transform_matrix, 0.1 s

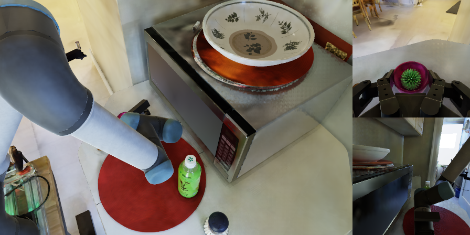R 440 292 26, -33 80 -50, 93 38 0, 55. Camera 321 -359 850, 29 54 -79, 88 -47 0
matrix: -0.185 0.927 -0.327 0.440 0.468 0.375 0.800 0.292 0.864 -0.005 -0.503 0.026; gripper: 0.055

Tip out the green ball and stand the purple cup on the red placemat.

matrix: -0.191 0.926 -0.326 0.441 0.470 0.378 0.798 0.292 0.862 -0.001 -0.507 0.028; gripper: 0.015
